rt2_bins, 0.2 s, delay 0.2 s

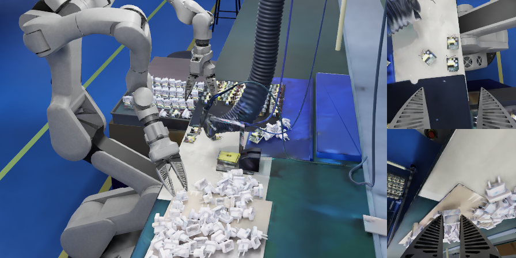R 484 -287 43, 49 -50 -71, 80 58 15, 37. L 453 264 114, 0 -9 -100, -99 11 -1, 119. Camera 820 -1704 1066, -17 86 -48, 98 20 0

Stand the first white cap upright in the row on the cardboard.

0 128 128 127 128 128 128 196 128 128 128 128 128 128 1
